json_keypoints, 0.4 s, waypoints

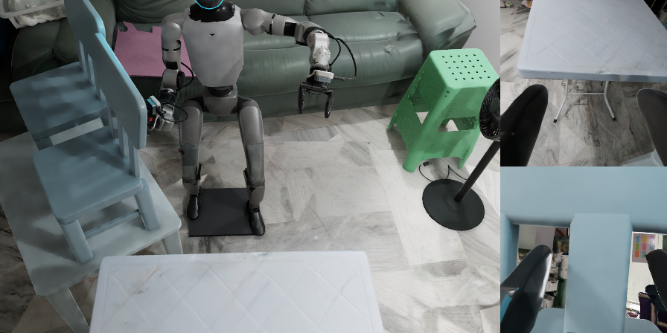R 310 -284 914, 49 -63 60, -81 -59 5, 71. L 418 291 1058, 91 -15 -39, -10 -99 13, 68. Camera 1338 34 2011, -61 5 -79, 4 100 3
{"right": {"points": [250.6, -208.6, 841.5, 346.5, -257.2, 911.8, 272.6, -310.8, 916.0]}, "left": {"points": [308.7, 308.7, 1104.6, 413.2, 247.5, 1063.4, 422.2, 334.5, 1051.6]}}

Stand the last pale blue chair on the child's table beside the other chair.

{"right": {"points": [214.8, -187.2, 818.2, 320.1, -223.8, 882.5, 251.1, -284.3, 894.3]}, "left": {"points": [308.8, 308.6, 1104.6, 413.2, 247.3, 1063.5, 422.3, 334.6, 1051.7]}}
